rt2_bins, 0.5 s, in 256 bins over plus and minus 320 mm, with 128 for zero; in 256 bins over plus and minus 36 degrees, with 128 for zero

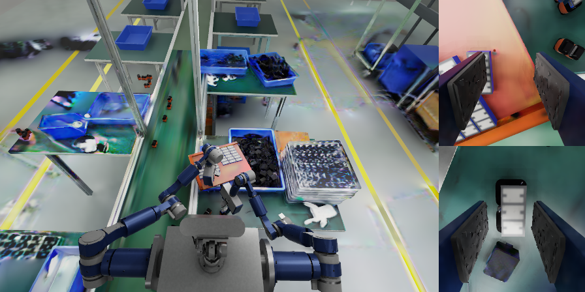R 361 -71 59, -9 16 -98, 87 49 0, 36. L 475 19 185, -2 -7 -100, -99 11 1, 39. Camera -118 -2 1261, 62 -2 -78, 1 -100 3

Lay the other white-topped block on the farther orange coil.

0 129 102 148 128 128 128 146 125 127 125 128 128 128 140
